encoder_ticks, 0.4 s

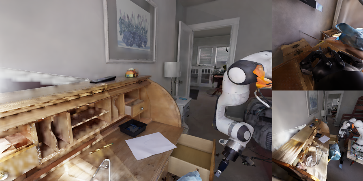R joints -6 47 -23 -132 83 122 -112, 366 -101 -110, 18 62 -76, -22 78 58, 32. Camera 167 679 543, 75 -63 -21, -64 -76 -1
1974,2579,1785,551,2990,3441,773,32

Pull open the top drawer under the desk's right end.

1960,2581,1785,546,2988,3432,738,0
